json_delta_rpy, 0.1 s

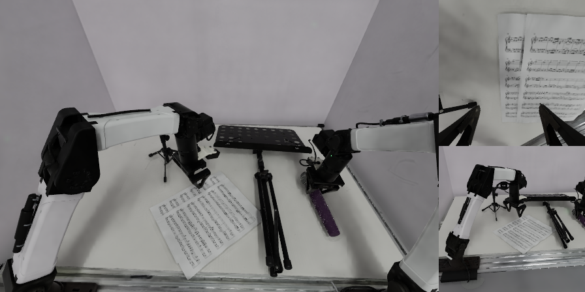R 321 -336 31, 2 5 -100, 1 100 5, 41. L 332 99 83, 1 -3 -100, -78 -62 1, 93. Camera -88 6 591, 75 0 -66, 2 -100 2

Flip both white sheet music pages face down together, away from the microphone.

{"right": {"grip": 0.00}, "left": {"grip": 1.00}}
